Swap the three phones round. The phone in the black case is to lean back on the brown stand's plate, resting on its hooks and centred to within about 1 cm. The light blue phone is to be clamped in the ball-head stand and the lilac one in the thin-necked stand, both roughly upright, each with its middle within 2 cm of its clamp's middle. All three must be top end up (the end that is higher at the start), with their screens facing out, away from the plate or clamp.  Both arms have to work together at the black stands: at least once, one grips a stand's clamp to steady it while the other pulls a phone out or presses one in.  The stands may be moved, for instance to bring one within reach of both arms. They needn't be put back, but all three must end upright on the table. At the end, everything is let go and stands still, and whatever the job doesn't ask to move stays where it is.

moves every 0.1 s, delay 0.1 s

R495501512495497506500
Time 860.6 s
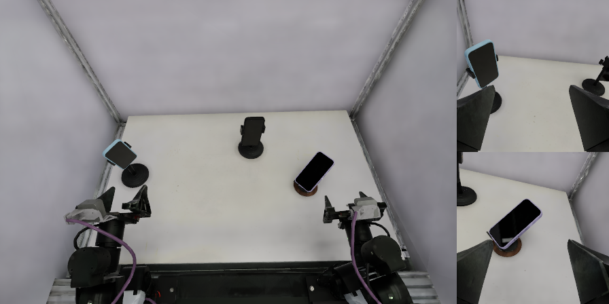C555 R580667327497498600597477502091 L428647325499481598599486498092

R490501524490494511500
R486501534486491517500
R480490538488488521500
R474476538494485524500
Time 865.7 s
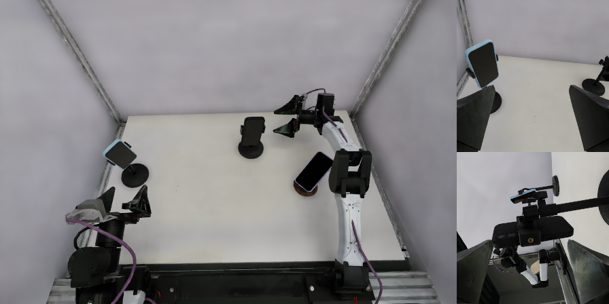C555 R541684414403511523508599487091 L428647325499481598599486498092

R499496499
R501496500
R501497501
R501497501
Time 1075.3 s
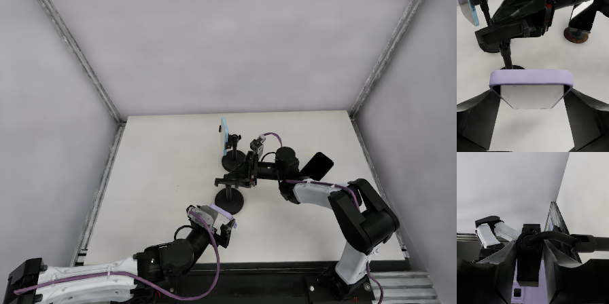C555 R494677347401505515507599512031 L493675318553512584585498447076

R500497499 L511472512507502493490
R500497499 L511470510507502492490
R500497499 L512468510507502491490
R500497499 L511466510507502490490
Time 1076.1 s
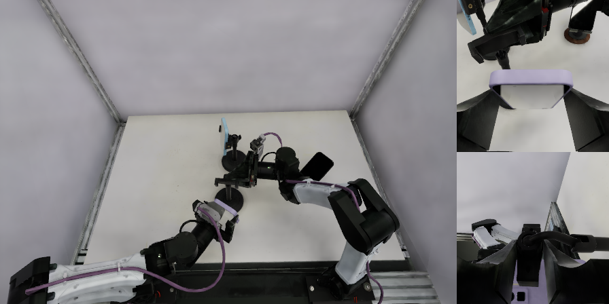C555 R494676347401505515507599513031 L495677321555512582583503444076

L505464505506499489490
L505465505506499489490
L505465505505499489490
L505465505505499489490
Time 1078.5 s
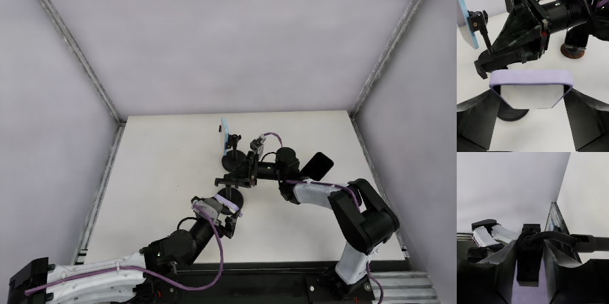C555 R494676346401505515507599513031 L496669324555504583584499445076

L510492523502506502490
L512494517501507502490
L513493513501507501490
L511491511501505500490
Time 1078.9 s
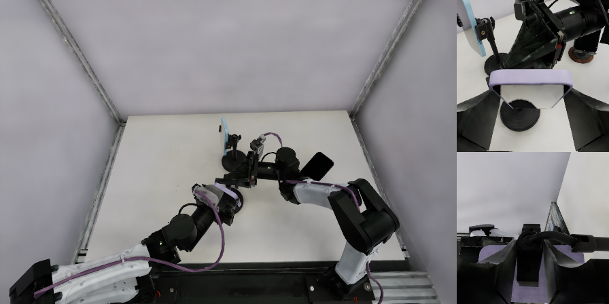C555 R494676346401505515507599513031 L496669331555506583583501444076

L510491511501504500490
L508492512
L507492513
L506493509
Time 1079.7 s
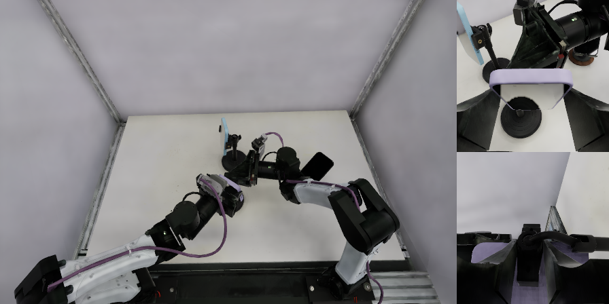C555 R494676348402505518507599513031 L498668336558508581581502441076

R500499496 L493493506502495499490
R500499497 L490493508502494499490
R500499497 L490493507502494499490
R500499496 L488493508502493499490
R500499496 L486493508502492500490
R500499496 L484494509502491500490
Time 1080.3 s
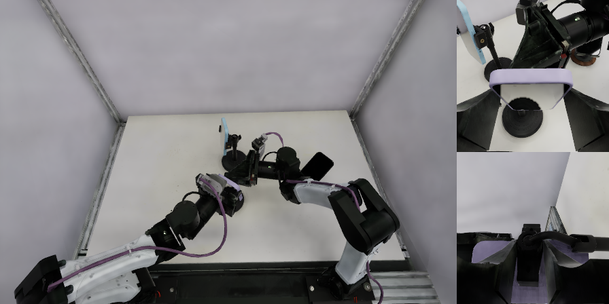C555 R494676348402505518507599513031 L497668337556508582582503443076

R500499496 L483494509503491500490
R499499496 L484494508503492499490
R499499496 L486495507502493499490
R500499496 L487495506502493500490
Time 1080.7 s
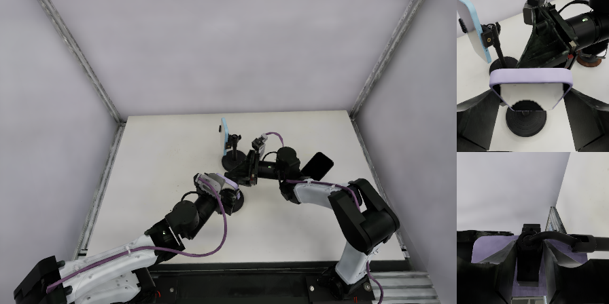C555 R494676348402505518507599513031 L496668338554508584584503446076

R500499496 L487495506502493500490
R499499496 L487495507502493500490
R499499496 L487495507502493500490
R500499496 L487495507502493500490
R500499496 L487495506502493500490
R499499496 L487495506502493500490
R500500496 L487496506502493500490
R500500496 L487497507502493500490
R500500496 L487497507502493500490
R500500496 L487497507502493500490
R500500496 L487497507502493500490
R500500496 L487497507502493500490
R500500496 L488497507502493500490
R500500496 L488498506502494500490
R500501496 L488498506502494500490
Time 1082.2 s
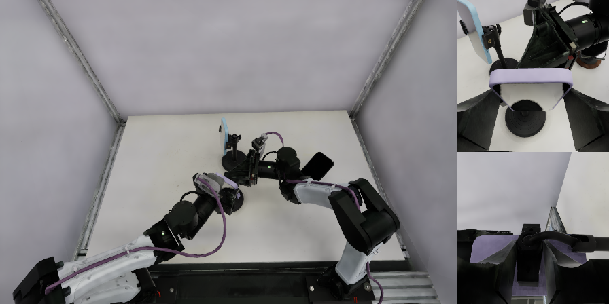C555 R494676348402504518507599514030 L496667338554507584584503446076

R500501496 L488499506502494500490
R500502497 L488499507501494501490
R500502497498497499490 L489500507501494501490
R500502497498497499490 L489500507501494501490
R505503490498497499490 L488501507501494501490
R510504483498497499490 L488503506501494502490
R517504478498497499490 L488504506500494502490
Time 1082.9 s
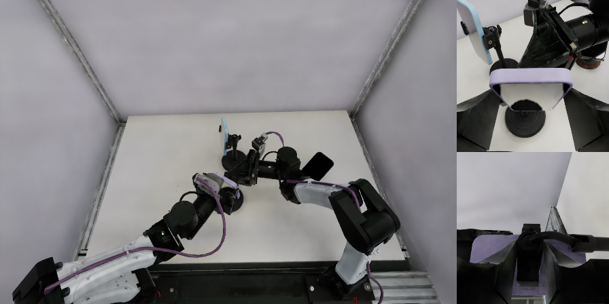C555 R494675348402504519507599514030 L496667338554506584584502445076

R522506474498496499490 L487506507500493503490
R525506474498494500490 L484508509500491504490
R527506475499493500490 L479509513500489506490
R528506476499493500490 L476511516501487507490
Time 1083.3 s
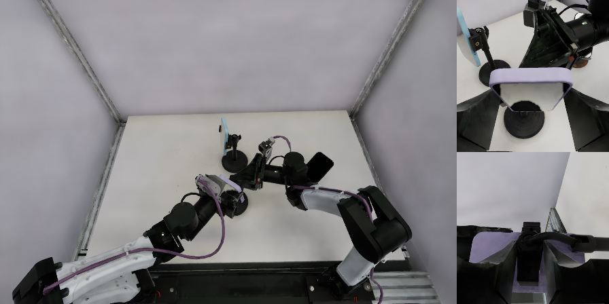C555 R499675345403504522508599513030 L499666335560506580580500440076

R527506476499494500490 L475511516501486507490
R522505479499494500490 L475512516500486507490
R516504481499499500490 L475512516500486507490
R510504481499504500490 L475512516500486507490
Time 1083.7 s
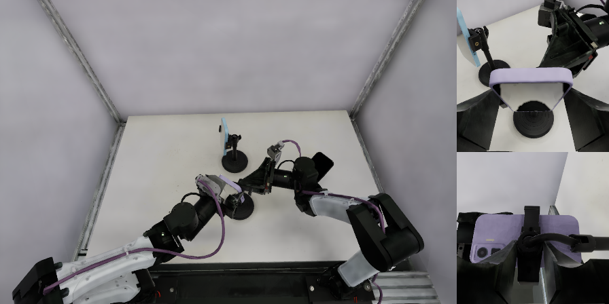C555 R506676341403504524508599513030 L499666335560506580580500440076

R507504481499509500490 L474512517501486507490
R504503483499512500490 L472512519501485508490
R501503486499513500490 L470512521501483509490
R500504488499514500490 L469513521501482509490
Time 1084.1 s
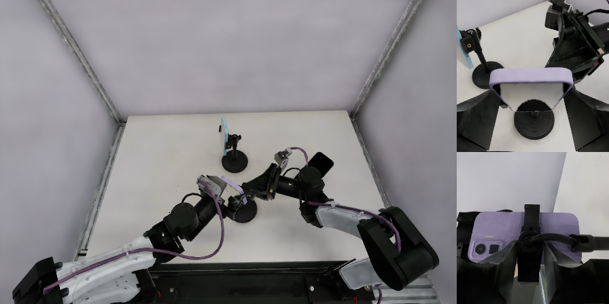C555 R508675338407504535509599513030 L501666334563505577578498437076

R500504490498515500490 L468514522501482509490
R500504490498516500490 L468515522501482509490
R500505492498511500490 L468515522501482509490
R499505495497506500490 L468515523501481509490
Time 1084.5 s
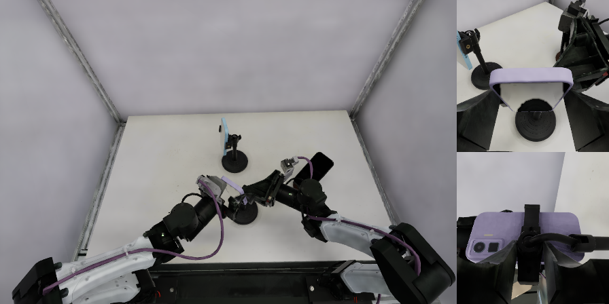C555 R508675336414504551512598513030 L501665333564505577577498436076

R498506496497501500490 L467515524501480509490
R498506496497499500490 L467515524501480509490
R498506496497499500490 L467515524501480509490
R498506496497499500490 L467515524501480509490
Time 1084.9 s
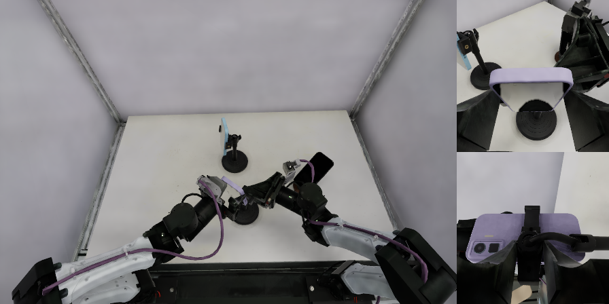C555 R509675335416504554512599512030 L501666333564505576576498436076

R498506496497499500490 L467515524501480509490
R498506496 L467515524501480509490
R498506496 L474514518500484508490
R498506496 L482514512499487507490
R498506496 L482514513500487507490
R498506496 L487513509499489506490
R499505496 L489512508499490505490
R499505497 L492512507499491504490
R499505497 L490512510499491505490
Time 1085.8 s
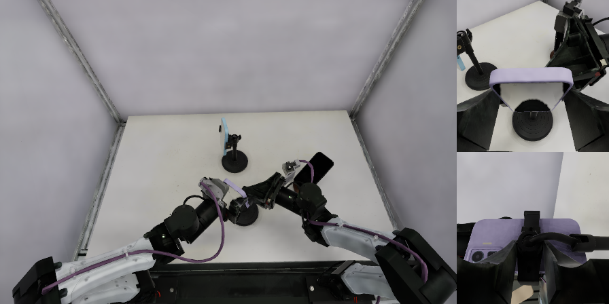C555 R508675335416505553512599511030 L503666330567505574574498433076

R499504497 L490512511499491504490
R499504497 L492511510498492504490
R500504497 L494511508498493504490
R500504498 L496511506498494503490
R499504498 L498511505498495503490
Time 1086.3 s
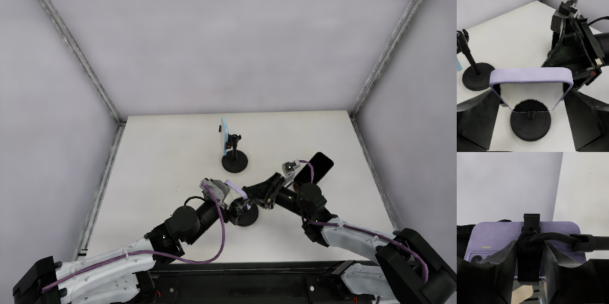C555 R508675335416505553512599511030 L504666330567505574574498433076

R499504498 L500510504498496502490
R499504498 L500510504498496502490
R499503498 L500509504498496502490
R499502499 L500509504498496502490
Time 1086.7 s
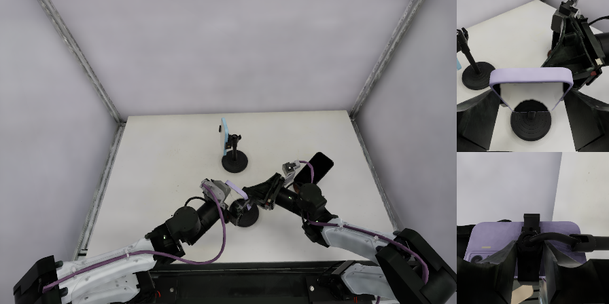C555 R508676335416505553513599510030 L504666330567506574574498433076

R499502499 L499508504498496502490
R499502499 L499508504499496502490
R499501499 L499508504499496502490
R499501499 L499508504499496502490
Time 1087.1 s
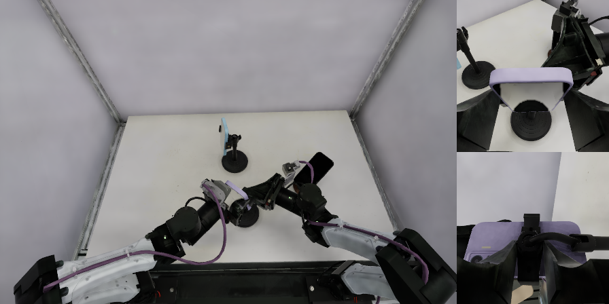C555 R508676335416506553513599510030 L504666330567506574574497433076

R499501499 L499507504499497502490
R499501499 L499508504499497502490
R499501499 L499508504499497502490
R499501499 L499507504499497502490
L499508504499497502490
L499508504499497502490
L499508504499497502490
L499508504499497502490
R501502506500503500490 L506507498498501501490
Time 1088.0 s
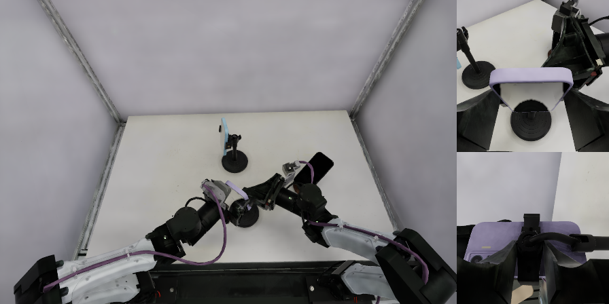C555 R509676335416505553513599510030 L504666330567506574574497433076

R504502512500506499490 L512507491496505500490
R503502511500506499490 L512506491496506500490
R503502511500505499490 L511506491496506500490
R503502510500505499490 L511506491497506500516
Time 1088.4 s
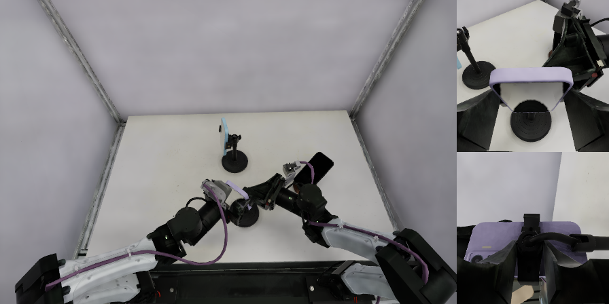C555 R509676335416505554512599510030 L504666330566506575575497434076

R503502510500505499490 L511506491497506500516
R503502510500505499490 L510506491497506500515
R503502510500505499490 L511507489496508501500
R503502510500505499490 L512508488496509501500
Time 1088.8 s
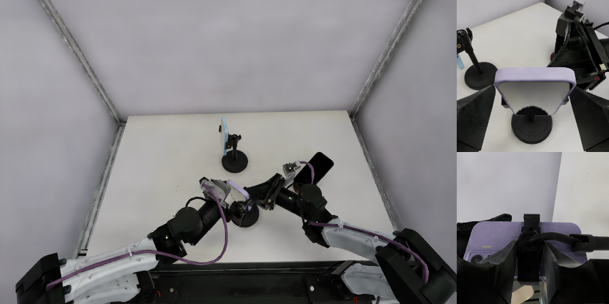C555 R509676335416505554512599510030 L504666331564504576577497436091

R503502510500505499490 L512509487496509502500
R502502509500504499490 L512509487496509502500
R502502508501504499490 L512509487496509502500
R502502508500504499490 L512509487496509502500
R502502508500504499490 L504511478496509502500
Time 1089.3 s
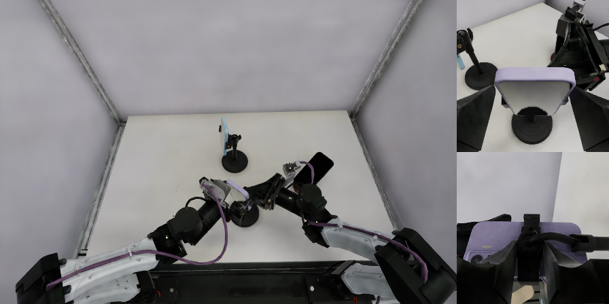C555 R509676335416505554512599510030 L504666331564504577577497436091

R502502508500504499490 L496513469496509502500
R502502508500504499490 L487514462496508502500
R502502507500504499490 L479520458496506502500
R502505507500504499490 L476529461495504505500
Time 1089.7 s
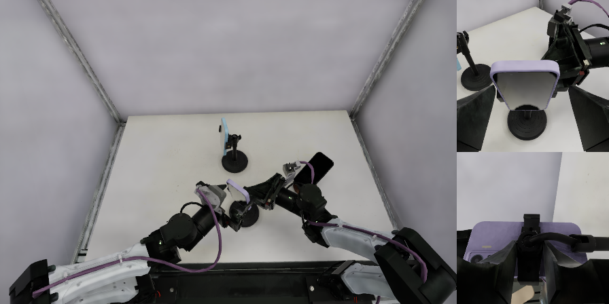C555 R509676335416505554512599509030 L502663325567501574574495433091

R502509507500503499490 L476535463494503507500
R502508507501503499490 L483535475494502508500
R503508506500503498490 L491533485495502509500
R503508504500503498528 L497532493495501509500
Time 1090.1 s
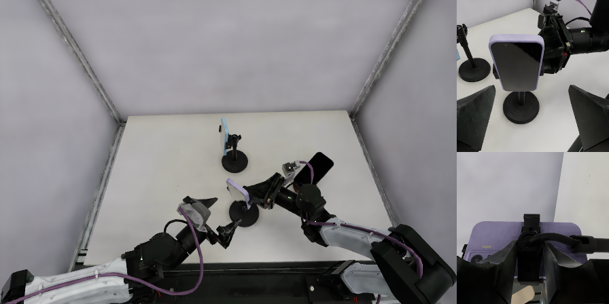C555 R508676336416504555511599510030 L496662315569498573572492431091

R503508504499503497528 L501533494495502510500
R503508504499503497527 L502531494496503509500
R504514504497503496500 L502528493496504508500
R504517504496503495500 L503527493496505507500
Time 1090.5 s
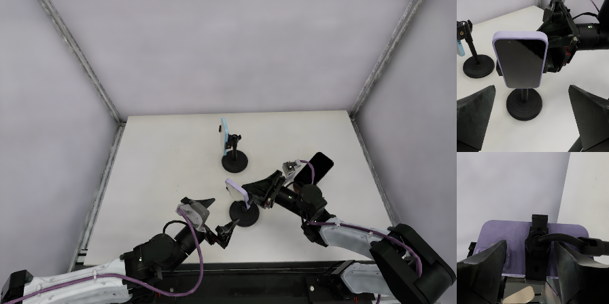C555 R508674336416500555508599514057 L495663315567500574574493433091

R503518504495503495500 L503526492496505507500
R503518504495503495500 L503527492496505507500
R503519504495503495500 L503527492496505507500
R504519504495503495500 L503527492496505507500
R512515501495503494500 L504528492496505508500
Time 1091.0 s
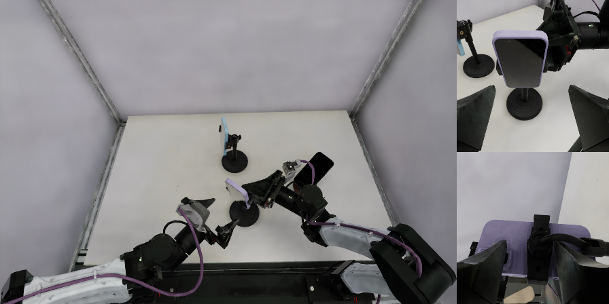C555 R508673336416499555508599514057 L495664315567500574574493433091

R521512498494503494500 L504528492496505508500
R529511495494503494533 L504528492496505508500
R532511494494502494533 L503526492496505507500
R528515493494501494525 L503526492496505507500
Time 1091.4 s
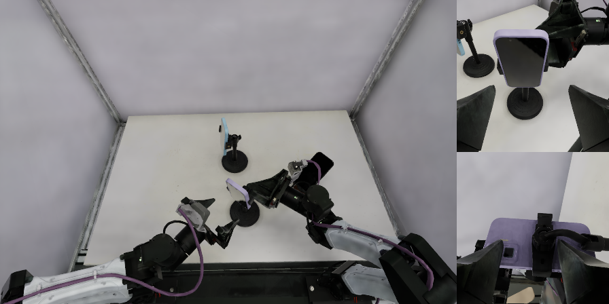C555 R513670335417497556507598516077 L495664315567501574574494433091

R518528494490500493500 L503523492496504506500
R514535494488499492500 L504519493497504505500
R512534495488499492500 L504518493497504504500
R514530496489500493500 L503516494498504504500
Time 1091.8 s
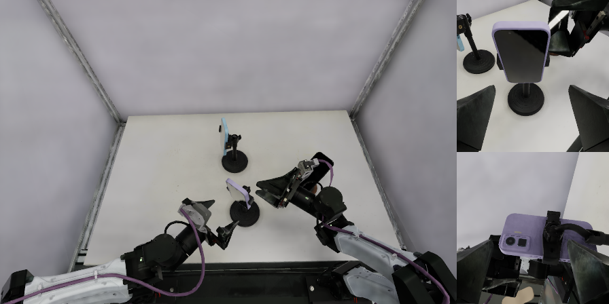C555 R519668334418494556506598519090 L494666315567503574574494433091

R514527496490500493500 L503516494498504504500
R512527496489500493500 L503515494498504504500
R512529497489500493500 L503515494498504504500
R511529497489500493500 L503515494498504503500
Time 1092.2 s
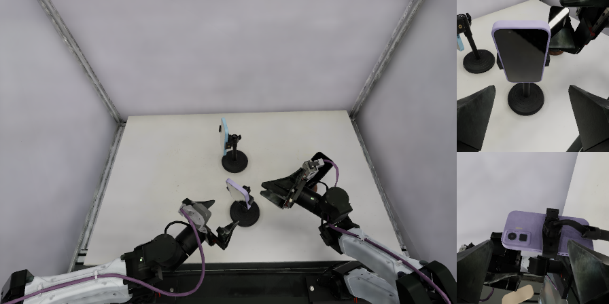C555 R523667333417494556506598519090 L494666315567503574574494433091

R510530497489501493500 L503515494498504504500
R507530498489501493500 L503516494498504504500
R505529498489501494500 L503514493498504503500
R504530500489501494500 L503514494498504503500
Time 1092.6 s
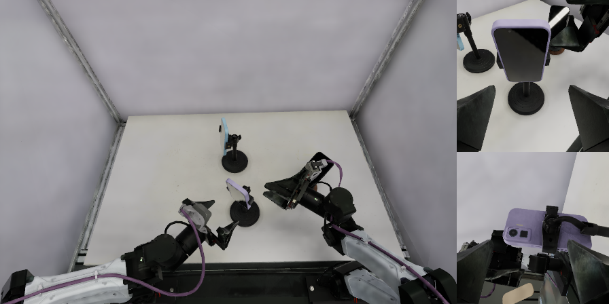C555 R524667333417495556507598519090 L494667315567503574574495433091

R504530501489501494500 L503515494498504504500
R504529501489502494500 L504515494498504504500
R504529501489502494500 L504515494498504504500
R504529502489502494500 L503514494498504503500
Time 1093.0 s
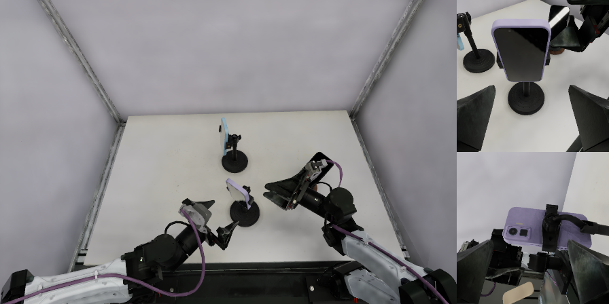C555 R524667332417495555507598518090 L494667315567503574574495433091

R504529502490502494500 L503513494498504503500
R504529502490502494500 L503513494498504503500
R504528502490502494500 L504514494498504504500
R504528502490502494500 L504514494498504504500
R503528502490502494500 L503514494498504503500
R503528502490502494500 L503513494498504503500
R504528502490502494500 L503513494498504503500
R504528502490502494500 L504514493498504504500
R503528502490502494500 L504514493498504503500
R503528502490502494500 L503514494498504503500
R504528502490502494500 L503514494498504503500
R504528502490502494500 L503514494498504503500
R504528502490502494500 L504514494498504504500
R503528502490502494500 L504514494498504504500
R503528502490502494500 L504514494498504503500
R503527502490502494500 L503513494498504503500
R503525502491502494500 L503513494498504503500
R503524502491502495500 L503513494498504503500
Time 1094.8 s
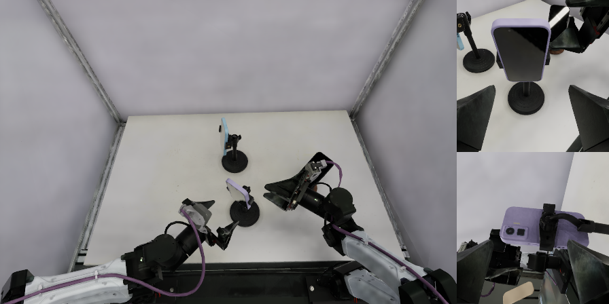C555 R525668332417497555508598517090 L494667315567503574574495433091

R503523502491502495500 L503514494498504503500
R503523502492502495500 L504514494498504503500
R503523502492502495500 L504514494498504504500
R503523502492502495500 L504514494498504504500
R503522502492502495500 L503513494498504503500
R503522502492502495500 L503513494498504503500
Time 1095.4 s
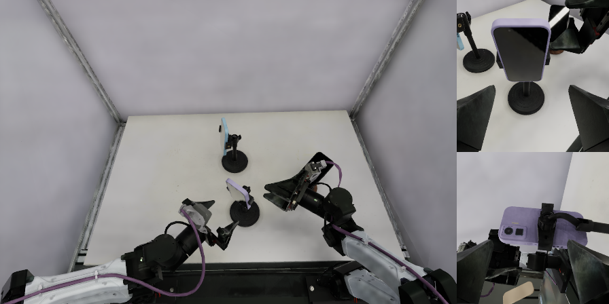C555 R525669332417498555508598517090 L494667315567503574574495433091

R503521502492502496500 L503513494498504503500
R503519502493501496500 L503514494498504503500
R503518502493501496500 L503514494498504503500
R502517502493501496500 L504514494498504503500
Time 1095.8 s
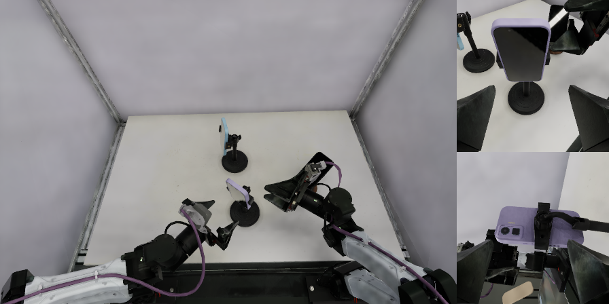C555 R525670333417499556509598516090 L494667315567503574574495433091

R501517501493501497500 L504514494498504504500
R501516501493501497500 L504514494498504503500
R501516500493501497500 L503513494498504503500
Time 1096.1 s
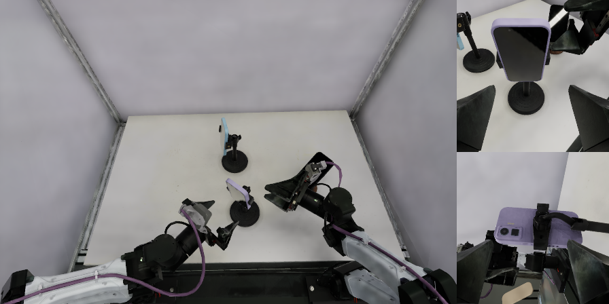C555 R525670333417499556510598515090 L494667315567504574574495433091

done
